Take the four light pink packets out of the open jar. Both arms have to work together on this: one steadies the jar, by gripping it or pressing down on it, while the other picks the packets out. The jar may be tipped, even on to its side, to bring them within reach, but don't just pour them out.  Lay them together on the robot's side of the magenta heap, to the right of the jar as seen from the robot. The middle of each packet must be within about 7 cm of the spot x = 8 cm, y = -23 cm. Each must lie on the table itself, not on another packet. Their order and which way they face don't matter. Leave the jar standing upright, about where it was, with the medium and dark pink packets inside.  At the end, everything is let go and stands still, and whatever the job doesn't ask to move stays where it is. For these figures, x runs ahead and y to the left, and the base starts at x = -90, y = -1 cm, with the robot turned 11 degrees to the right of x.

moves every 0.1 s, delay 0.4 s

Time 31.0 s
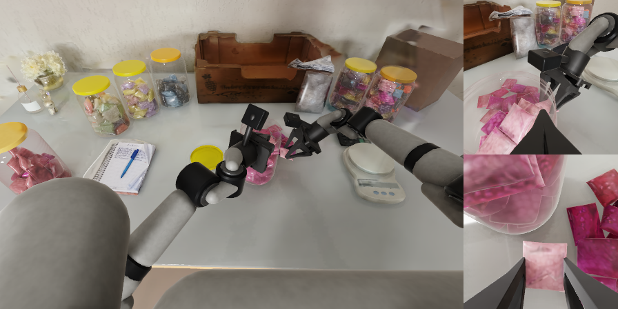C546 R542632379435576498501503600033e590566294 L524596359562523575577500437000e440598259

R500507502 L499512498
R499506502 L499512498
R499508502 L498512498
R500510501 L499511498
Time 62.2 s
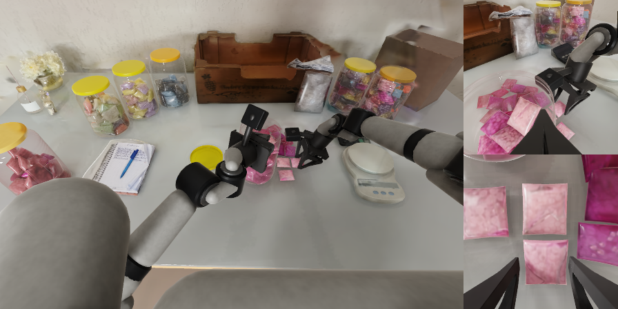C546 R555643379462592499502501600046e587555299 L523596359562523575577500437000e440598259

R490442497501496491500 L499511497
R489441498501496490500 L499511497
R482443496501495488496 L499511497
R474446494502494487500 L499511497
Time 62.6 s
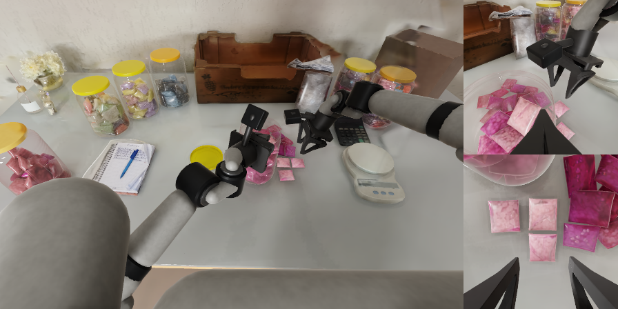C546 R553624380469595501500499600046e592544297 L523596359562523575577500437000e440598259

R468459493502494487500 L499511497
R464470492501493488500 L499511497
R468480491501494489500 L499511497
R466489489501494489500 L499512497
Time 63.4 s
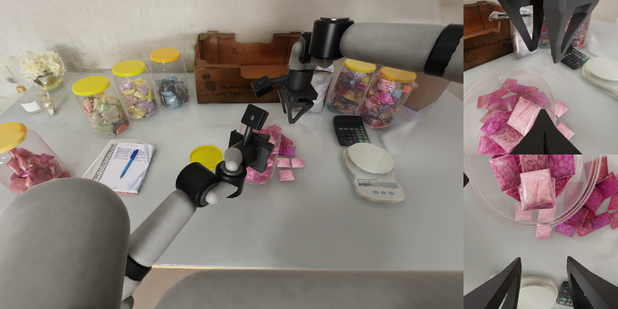C546 R537593375500600502486498599042e583523300 L523596359562523575577500437000e440598259

R493518497500500495500 L499511497
R493516497499500496500 L499511497
R493509497 L499511497
R497507498 L499511497
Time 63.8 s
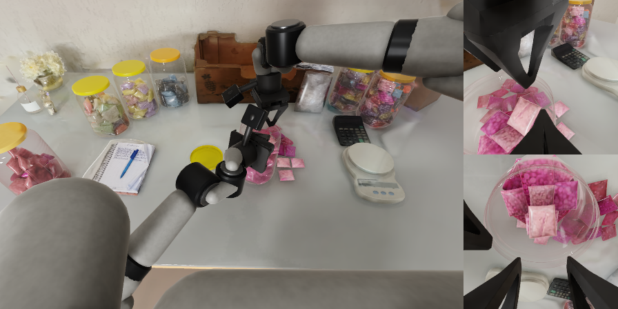C546 R524594372513599504477499597042e573522304 L523596359562523575577500437000e440598259

R502508500e496498500 L499511497
R503510499e496499500 L499511497
R501507500 L499511497
R497503501 L499511497
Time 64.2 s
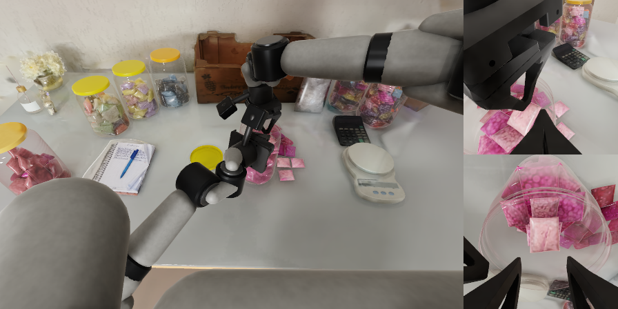C546 R521599371517598504476500597042e569524305 L523596359562523575577500437000e440598259

R499506501 L499511497
R500507500 L499511497
R500503500 L499511497
L499511497
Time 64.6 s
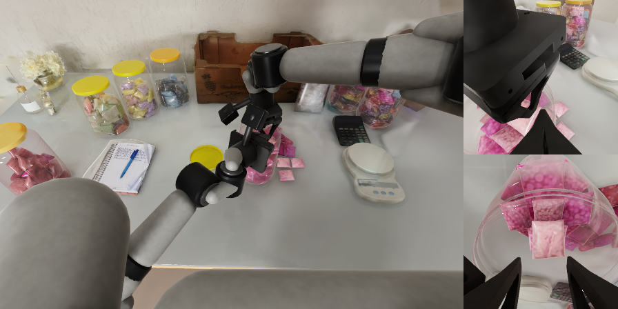C546 R522603371518598503477501597042e568525305 L523596359562523575577500437000e440598259

L499511497
L499511497
L499511497
L499511497
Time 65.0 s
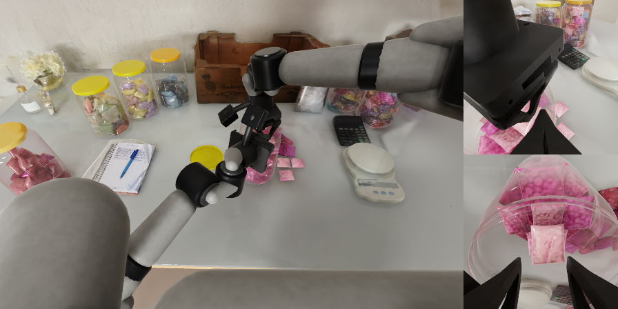C546 R522605371518598503477501597042e568526306 L523596359562523575577500437000e440598259

L499511497
L499511497
L499511497
R502509503 L499511497
R503518505501500499500 L499511497
R504525504 L499511497
R502527500 L499511497
R500518499 L499511497
R501511499 L499511497
R502507499499500500495 L499511497
R503505500500500500495 L499511498
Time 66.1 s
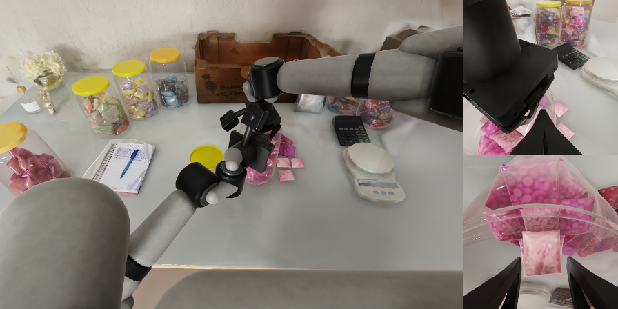C546 R523611373519598504478500598042e567529306 L523596359562523575577500437000e440598259

R502504499500500500495 L499511498
R501502499500500500495 L499511497
R501502499499500500495 L499511497
R501502499499500500495 L499511497
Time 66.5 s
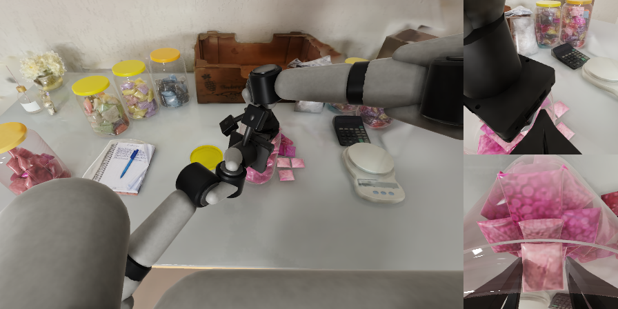C546 R523614373518598504477500597039e566531307 L523596359562523575577500437000e440598259

R501501499500500500495 L499511497
R501501500500500500495 L499511498
R501501500500500500495 L499511498
R500489499500500500508 L499511498
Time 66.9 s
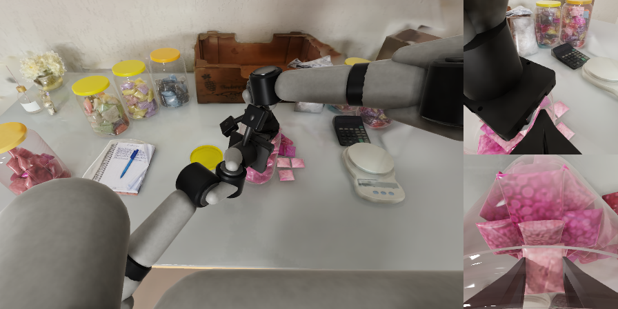C546 R523614373518598504477500597033e566532307 L523596359562523575577500437000e440598259

R498477499 L499511497
R498460500 L499511498
R494449500 L499511497
R493444501 L499511497
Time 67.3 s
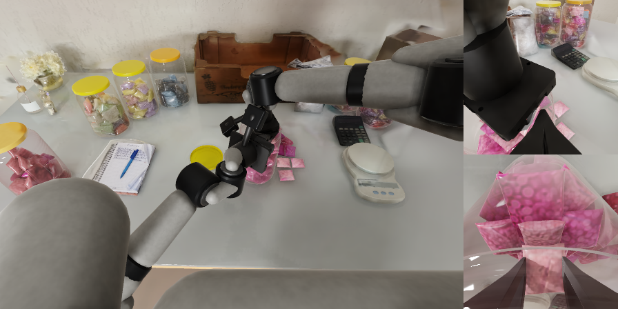C546 R523614373518598504477500597032e566531307 L523596359562523575577500437000e440598259

R495444501 L499511497
R497465500 L499511498
R498485500 L499511497
R498498498 L499511497
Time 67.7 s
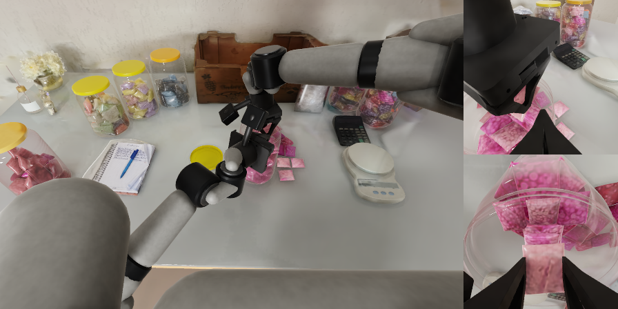C546 R523601372519598504477500597033e568524305 L523596359562523575577500437000e440598259

R499499497 L499511498
R499499497 L499511498
R498499497 L499510497
R499499498 L499511497
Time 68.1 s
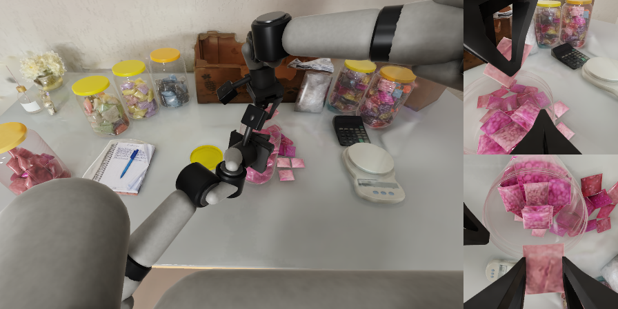C546 R522590374518598506477498597033e568518304 L523596359562523575577500437000e440598259

L499511498
L499511498
L499511497
L499511497
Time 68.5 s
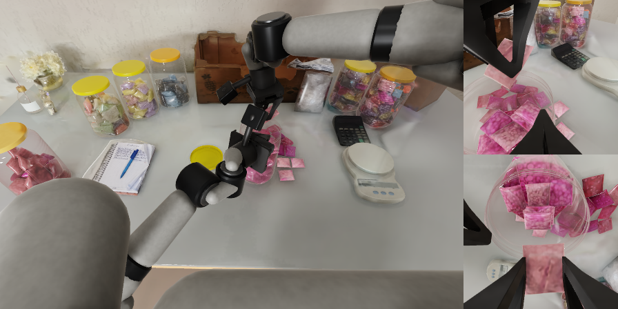C546 R522590373518598505477499597033e568518304 L523596359562523575577500437000e440598259

R510500498500502503500 L499511498
R520500497499503507500 L499511497
R534500498499505511500 L499511498
R540502500500506512500 L499511498
R534503498500505510500 L499511497
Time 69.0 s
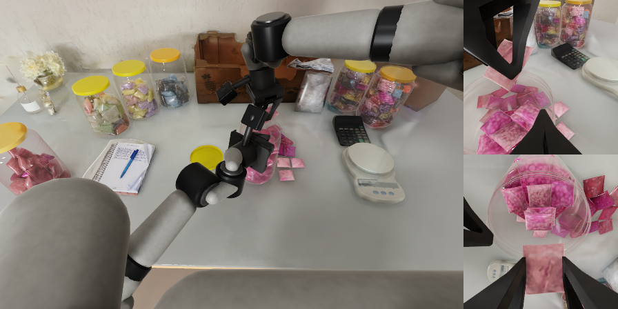C546 R522590372518598504477500597033e569518303 L523596359562523575577500437000e440598259

R530508498499505511500 L499511498
R528511497500504513500 L499511498
R528513497500505511500 L499511497
R528521498499505510500 L499511498
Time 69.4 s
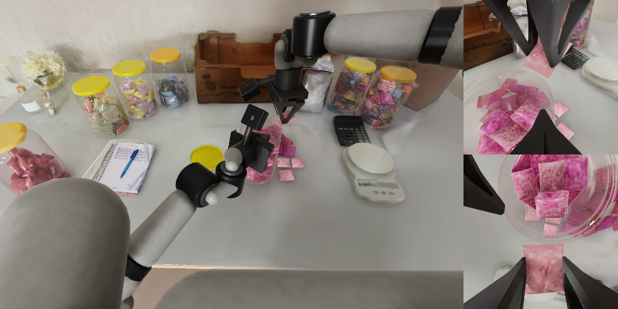C546 R534590370505600501484500599033e582518299 L523596359562523575577500437000e440598259

R521525500500504511500 L499511498
R518529498499504511500 L499511498
R516533498499504509500 L499511497
R511534501500503508500 L499511497
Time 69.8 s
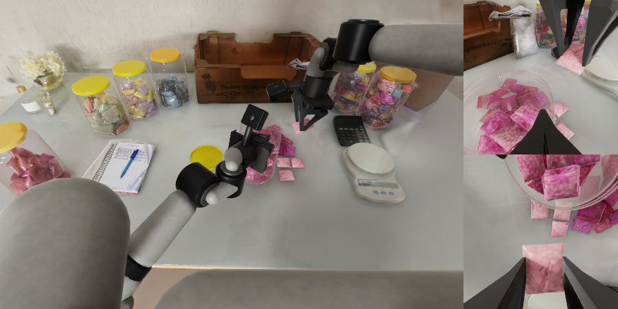C546 R545595368490600500492499600033e593521293 L523596359562523575577500437000e440598258

R509535502500503508500 L499511498
R508537502500504507500 L499511498
R508537502500504506500 L499511498
R505536502500503506500 L499511497
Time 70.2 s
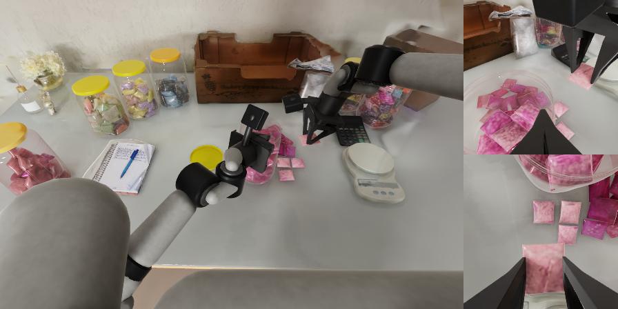C546 R551606366477597499495500600033e600528290 L523596359562523575577500437000e440598258

R503536503500502506500 L499511498
R500535503501502505500 L499511498
R499532502501501503500 L499511498
R499519502 L499511498
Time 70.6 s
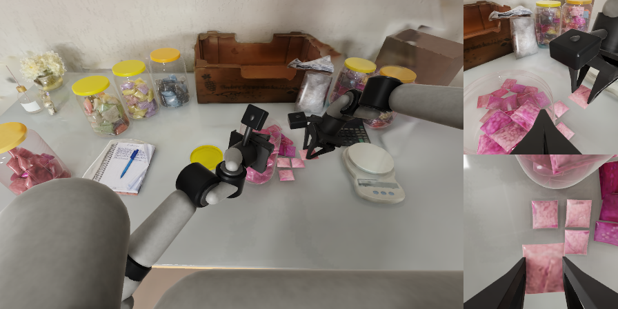C546 R554620366468595499500501600033e601537289 L523596359562523575577500437000e440598258

R499513504 L499511498
R499513506 L499511497
R500515505 L499511498
R499515502 L499511498
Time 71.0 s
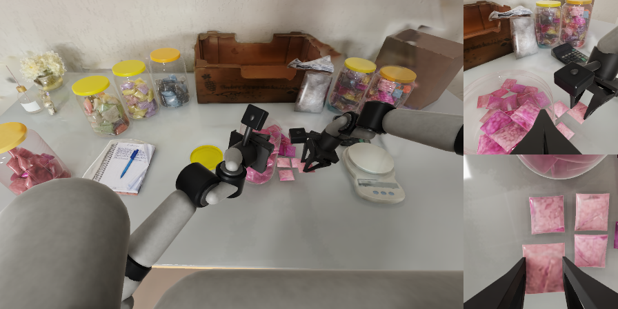C546 R555633365463593498502503600033e600545290 L523596359562523575577500437000e440598258

R499510504 L499511497
R500505505 L499511498
R500504505 L499511498
R500506505 L499511498
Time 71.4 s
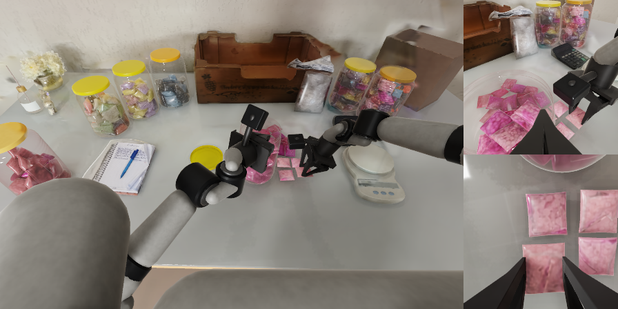C546 R555639365463593498502503600033e599548291 L523596359562523575577500437000e440598258

R500508504 L499510498
R499507503 L499511498
R499504504502501501514 L499511498
R500502505502501501515 L499511498
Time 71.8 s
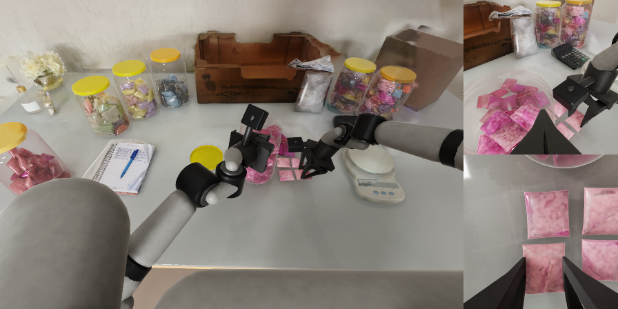C546 R555641365463593498502502600033e598550291 L523596359562523575577500437000e440598258

R500502504501500501510 L499510498
R500502503 L499511498
R500500503 L499511498
R500500503 L499511498
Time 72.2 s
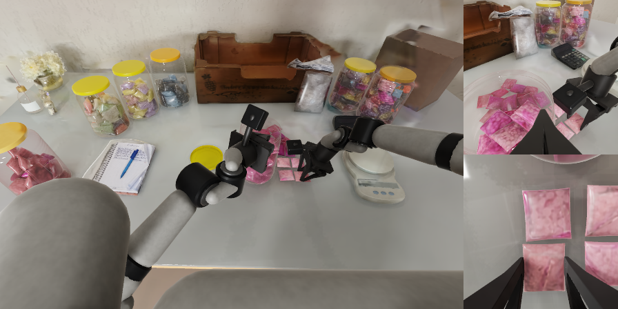C546 R554643365463593499502502600041e597551292 L523596359562523575577500437000e440598258

R500500503 L499510497
R500501502 L499511498
L499511498
L499511497
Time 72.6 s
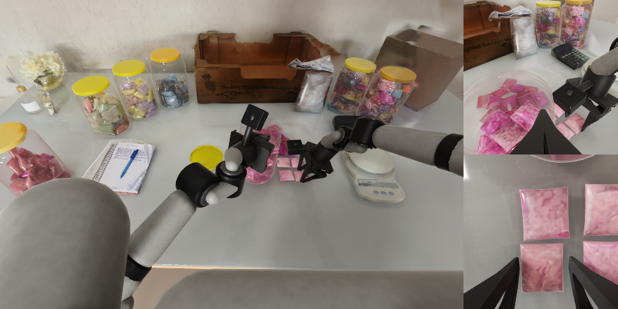C546 R554644366462593499502502600046e597552292 L523596359562523575577500437000e440598258

L499511498
L499511498
R501488501 L499497499499500501500
R501477502 L499482500500500500500
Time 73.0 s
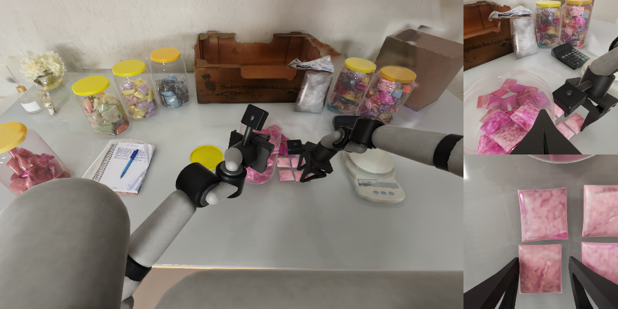C546 R554644366462593499502501600046e597551292 L523596359562523575577500437000e440598259

R509460503 L495467504500500500540
R514450502 L491454509502500499540
R522453500 L487450515504500498539
R526460499 L487458514503500498518
R516478497 L493474508502501499505
R505492498 L502483501502502498500
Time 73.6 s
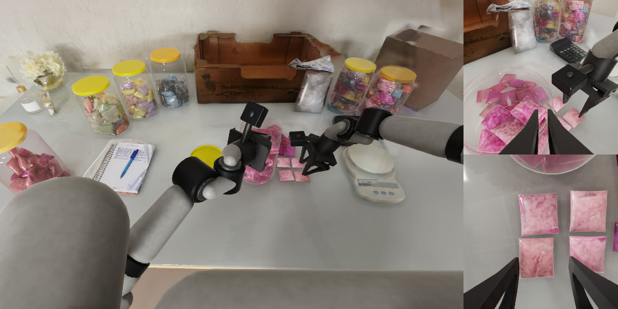C546 R556634367461592501502500600046e599547290 L522593359561527574577499436018e440597260

R497498497 L504490499e504502501
R496499497 L504491498
R496499497 L503490499
R497499497 L502491500
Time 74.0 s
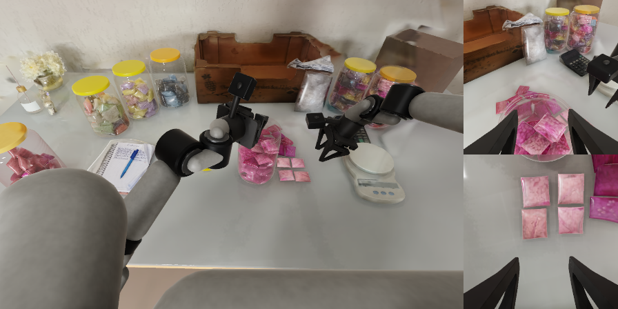C546 R564622368463593502504500600046e604538287 L516582364560526576578501438046e439595265

R498500497 L501493500
R499500498 L501494500
L500496500
L500499500
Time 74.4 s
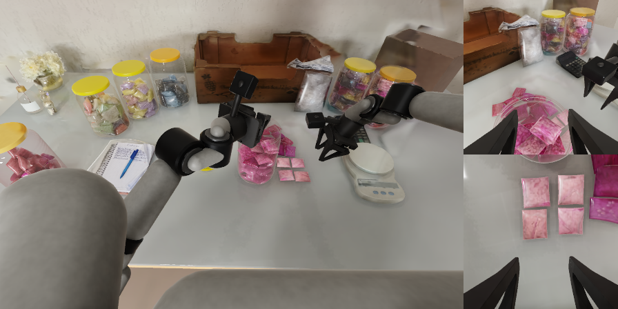C546 R564621368463593501503500600046e604538287 L517581364562525575577499436046e439595265

hold
hold
hold
hold
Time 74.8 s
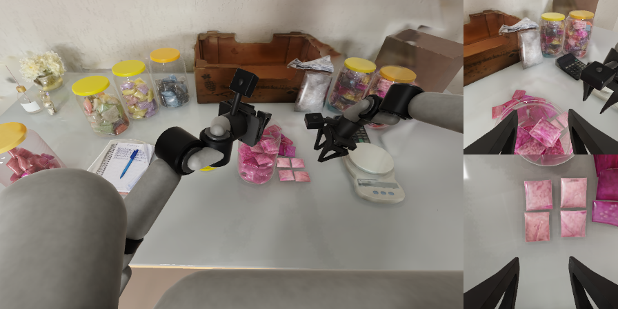C546 R563621367462593501503500600046e604538287 L518580363562524575577499436046e440595265

hold
hold
hold
hold
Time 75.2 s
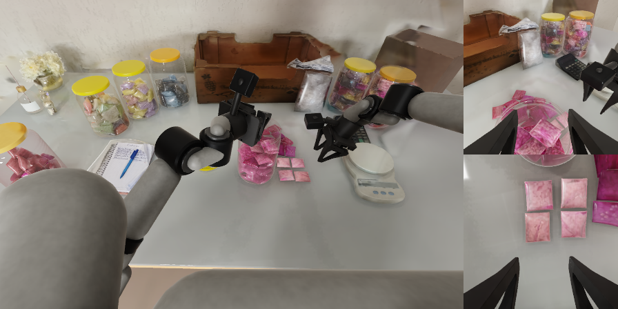C546 R563622367462593501503500600046e604538287 L518580363562524575577500436046e440595265

hold
hold
hold
hold
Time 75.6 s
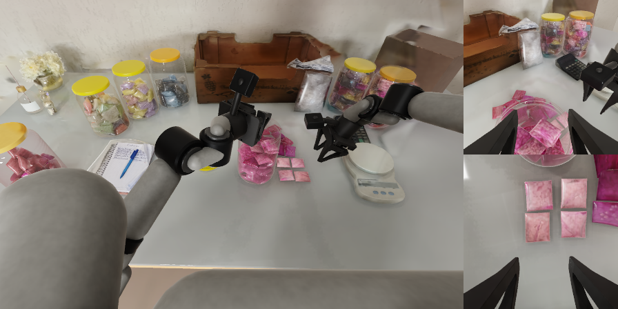C546 R563621367462593501503500600046e604538287 L518580363562524575577500436046e440595265

done
